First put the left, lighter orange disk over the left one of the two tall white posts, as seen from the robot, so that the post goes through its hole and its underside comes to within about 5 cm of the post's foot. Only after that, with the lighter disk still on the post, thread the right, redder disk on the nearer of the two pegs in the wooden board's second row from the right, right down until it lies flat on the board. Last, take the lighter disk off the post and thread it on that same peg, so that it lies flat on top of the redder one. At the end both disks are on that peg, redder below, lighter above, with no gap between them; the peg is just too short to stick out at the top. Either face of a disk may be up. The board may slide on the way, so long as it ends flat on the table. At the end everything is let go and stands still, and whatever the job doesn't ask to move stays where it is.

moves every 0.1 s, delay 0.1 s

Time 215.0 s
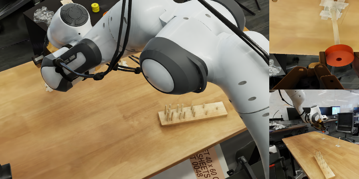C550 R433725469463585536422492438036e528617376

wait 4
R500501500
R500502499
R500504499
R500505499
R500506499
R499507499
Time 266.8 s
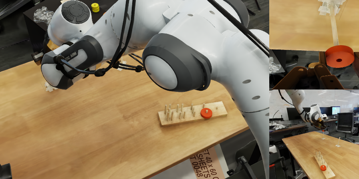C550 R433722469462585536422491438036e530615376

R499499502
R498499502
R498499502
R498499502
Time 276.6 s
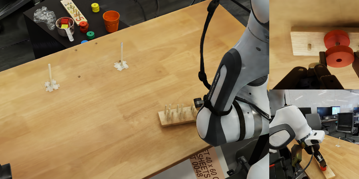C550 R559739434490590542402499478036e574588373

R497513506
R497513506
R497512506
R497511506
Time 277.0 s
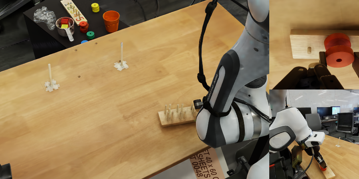C550 R559740434490590542402499478036e573589375

R497511505
R497509505
R497508505
R497507505
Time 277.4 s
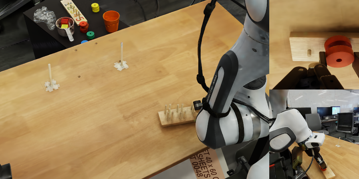C550 R559742434490590542402500478036e573590376

R497506505
R497506505
R497506505
R497505503
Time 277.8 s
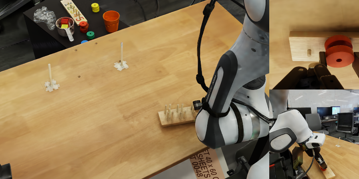C550 R559742435490590542402500478036e572591377

R498504501
R499502500
hold
R499498500
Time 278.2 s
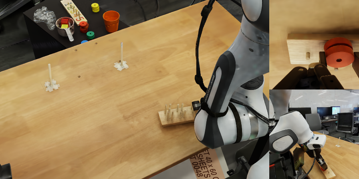C550 R559744436490590542402499478036e572592379

R499498500
R499498500
R500498500
R500498500
R500498500
R500498500
R500498500
R500498499500500501514
R500498500500500501508
R500498499500500500508
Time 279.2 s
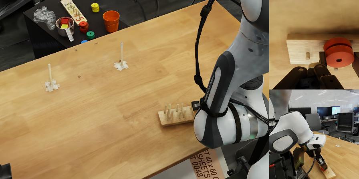C550 R558744436490590542402499478039e572592379

hold
R501499499
R501499499
R501500498
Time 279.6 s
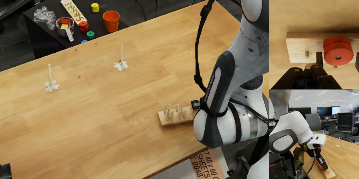C550 R558743436490590542402499479044e572592378

R501500498
R502500498
R502500498
R502500498
R502497498
R501494498
R501484498
R501476499
R502468494
R504462488
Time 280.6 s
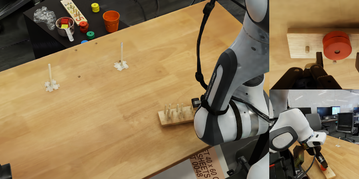C550 R558740436490590542402499479044e573589374

R505463482
R506466479
R505474481
R504481485
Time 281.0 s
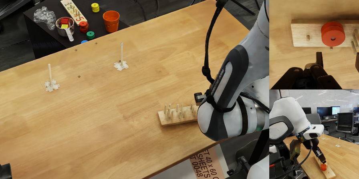C550 R559731433490590542402499479044e576582362

R503489491
R502494495
R501498499
hold
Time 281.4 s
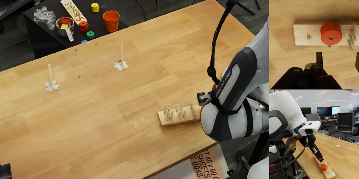C550 R560727430490590542402499479044e578579354

hold
hold
hold
hold
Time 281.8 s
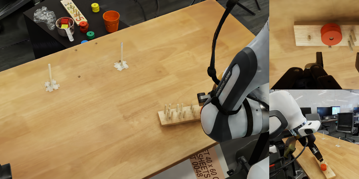C550 R560727429490590542402499479044e578579354

hold
hold
R500500502
R500500502
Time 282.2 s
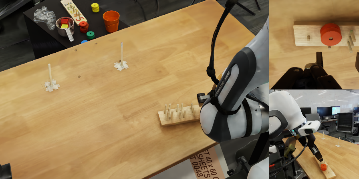C550 R560727429490590542402499478044e578579354

hold
hold
hold
hold
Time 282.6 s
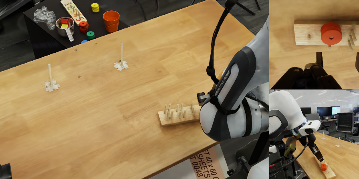C550 R560727430490590542402499478044e578579354

done
